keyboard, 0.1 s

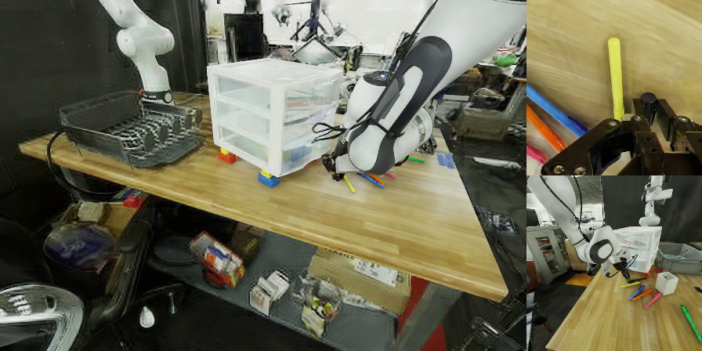R 239 422 669, -1 92 38, -100 0 -1, 14. Camera 445, 1 54 84, 100 -1 0

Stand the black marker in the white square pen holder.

> r5 s2 x14
